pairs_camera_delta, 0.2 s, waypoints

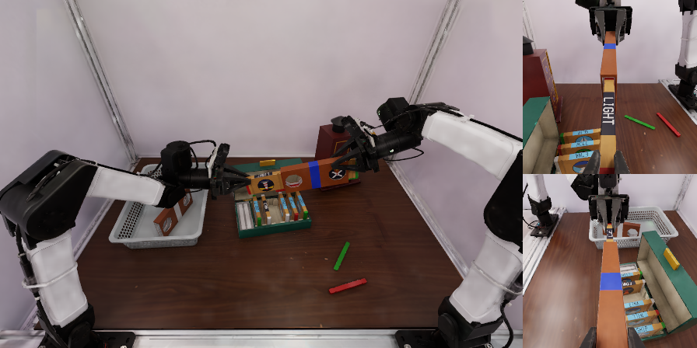R 191 -31 638, -91 33 26, 0 -63 78, 21. L -42 16 674, 100 3 4, 2 64 -77, 12. Camera 659, 0 -77 -63

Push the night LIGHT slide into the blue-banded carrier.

R: position x=-1 y=-1 z=+0 rotation rx=+0.2 ry=-0.3 rz=-0.1 grip=-21 | L: position x=+7 y=-1 z=+0 rotation rx=-0.9 ry=-0.6 rz=+0.7 grip=-12
